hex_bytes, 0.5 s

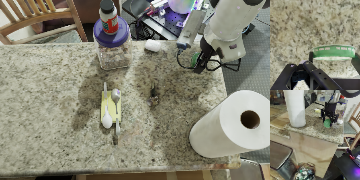R 229 677 367, -5 100 2, 45 1 89, 70. Camera 733, 0 93 36, 100 0 0

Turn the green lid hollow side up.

8F780283D82AC55781AA4
